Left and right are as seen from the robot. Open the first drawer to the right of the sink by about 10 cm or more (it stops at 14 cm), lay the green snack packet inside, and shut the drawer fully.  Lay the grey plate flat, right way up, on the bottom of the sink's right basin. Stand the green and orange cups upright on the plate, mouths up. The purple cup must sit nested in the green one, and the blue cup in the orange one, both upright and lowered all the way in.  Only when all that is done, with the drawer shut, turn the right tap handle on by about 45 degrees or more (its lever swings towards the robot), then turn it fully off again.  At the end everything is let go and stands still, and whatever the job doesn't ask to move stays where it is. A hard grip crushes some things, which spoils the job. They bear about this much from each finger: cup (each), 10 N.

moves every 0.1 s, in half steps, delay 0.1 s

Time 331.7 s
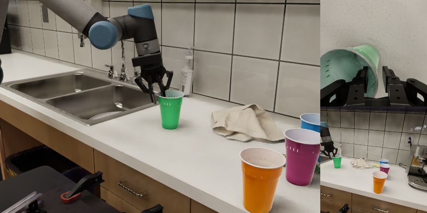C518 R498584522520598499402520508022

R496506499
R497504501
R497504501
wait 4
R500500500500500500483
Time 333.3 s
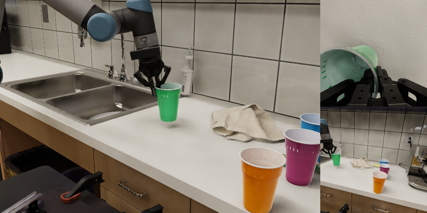C518 R495577524519598499402519508005

R435474616
R426494632
R425494634
R426496632
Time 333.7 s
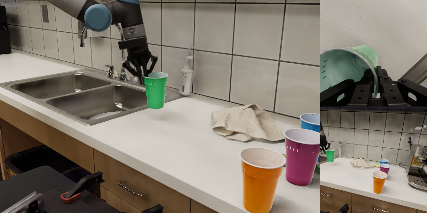C518 R484573544519598499402519508005

R425498634
R425498634
R425500634
R426500632
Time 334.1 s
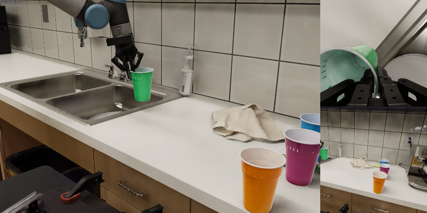C518 R470574568519598499402519508005

R426500632
R425500634
R427500635
R428502633
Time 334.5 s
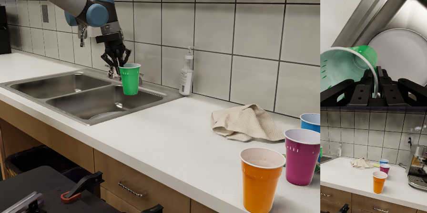C518 R456574592519598499402519508005

R428502633
R436520619
R443536604
R461574571
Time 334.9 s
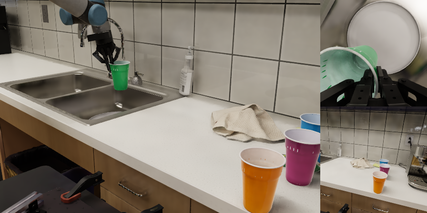C518 R444577614519598499402519508005

R474598550
R492622520
R496628509
R500604500
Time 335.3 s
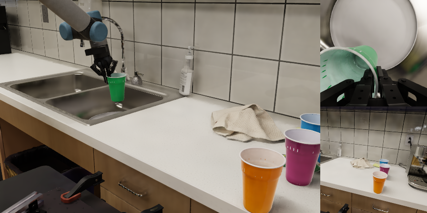C518 R440595622519598499402519508005

R500576500
R500534500
R500514500
hold
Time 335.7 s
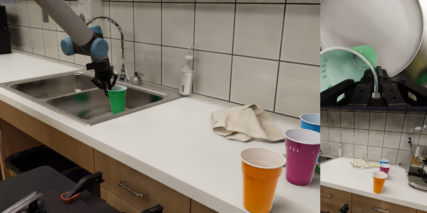C518 R440607622519598499402519508005

hold
R503510499
R504520500
R506530500
R506532500
R507530498
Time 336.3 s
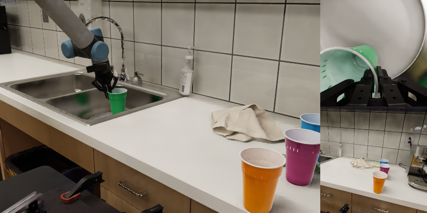C518 R440611622519598499402519508005

R507528498
R507516498
R504508500
R503500499500500500517
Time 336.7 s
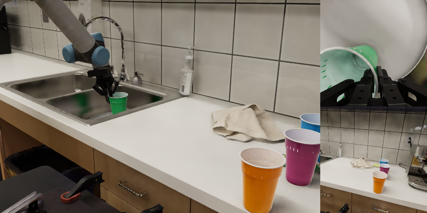C518 R441615622519598499402519508005

R503500499500500500517
R502500501500500500515
hold
hold
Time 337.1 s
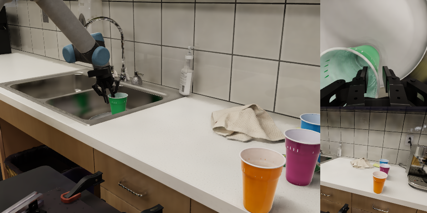C518 R441615622519598499402519508022

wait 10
R494468500
R487434499
R492384493
R501360486
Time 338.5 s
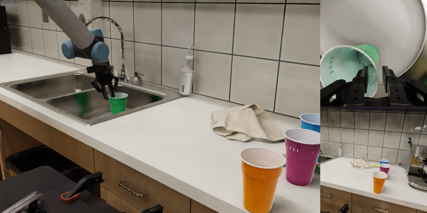C518 R440609622519598499402519508022

R521358463
R535374445
R550408412
R555432395
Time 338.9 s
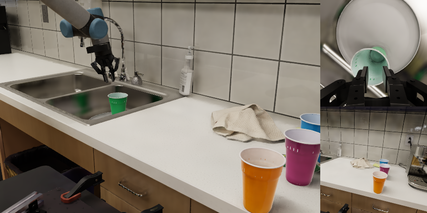C518 R443586615519598499402519508022

R561462369
R564474362
R565482352
R565482354
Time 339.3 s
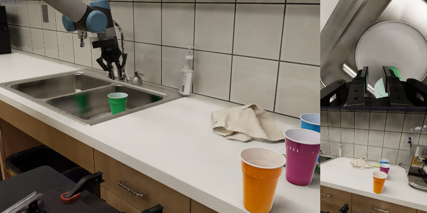C518 R454580592519598499402519508022

R565482354
R567484354
R567484354
R567484354
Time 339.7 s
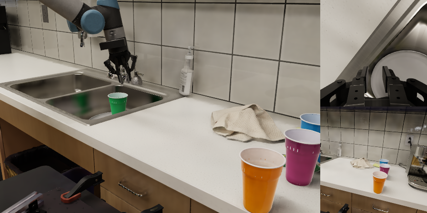C518 R466578566519598499402519508022

R565482354
R565482354
R563484353
R565484354
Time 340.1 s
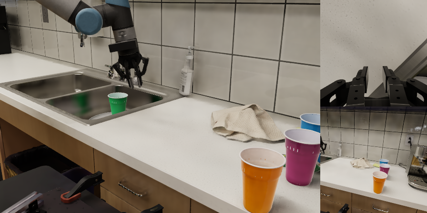C518 R478575540519598499402519508022

R567484354
R567484354
R566486356
R567486354
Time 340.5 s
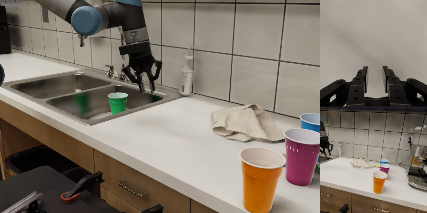C518 R490573514519598499402519508022

R567486354
R565488354
R567488354
R567488354
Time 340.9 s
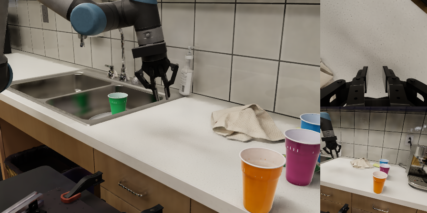C518 R502571488519598499402519508022

R567488354
R565488354
R567488354
R567488354
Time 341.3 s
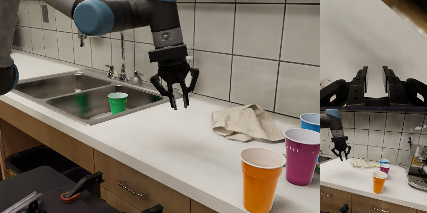C518 R514569462519598499402519508022

R567488354
R565490354
R565490354
R565490354
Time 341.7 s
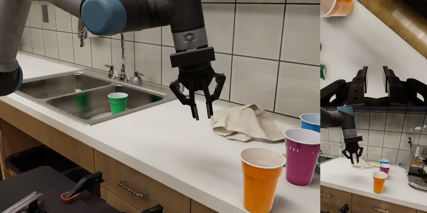C518 R526566436519598499402519508022

R562490359
R561490363
R546494396
R534496425
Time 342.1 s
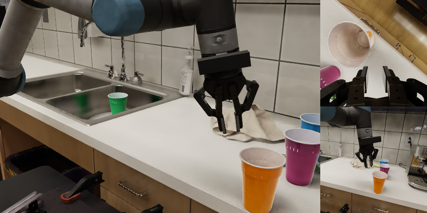C518 R538564412519598499402519508022

R513500467
R507500483
hold
hold
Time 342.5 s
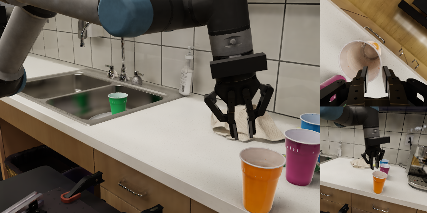C518 R541564405519598499402519508022

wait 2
R494524500
R490550503
R493566502
R502562501
R507562498
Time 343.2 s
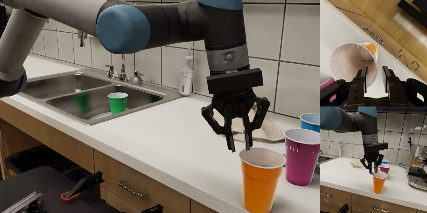C518 R540572405519598499402519508022

R509564499
R510558502
R509550504
R505530504
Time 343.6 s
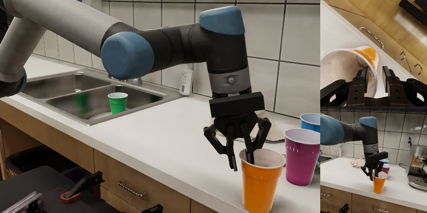C518 R541582404520598499402520508022

R500516504
R500506504
R500504504
R500502504
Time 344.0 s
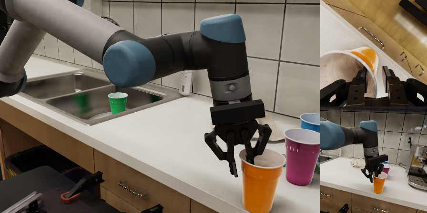C518 R542585404519598499402520508022

R500502504
hold
hold
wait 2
R500500500500500500484
